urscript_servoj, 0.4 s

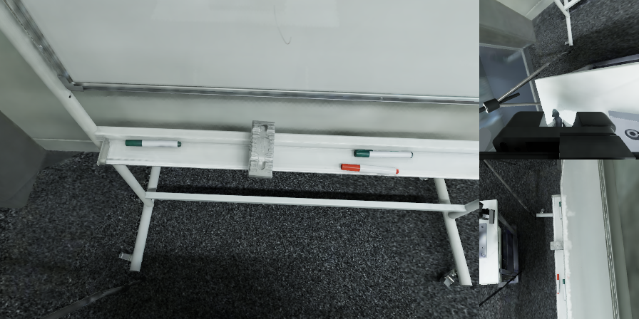R joints 55 51 24 -32 -8 73, 65 205 105, 17 48 -86, -23 -83 -51, 13. Camera 240 -28 695, 45 -1 -89, 0 -100 1
servoj([0.9588, 0.8981, 0.4110, -0.5664, -0.1333, 1.2732])
rq_move(212)

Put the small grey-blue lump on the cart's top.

servoj([0.9675, 0.9518, 0.3335, -0.5036, -0.1242, 1.3081])
rq_move(232)
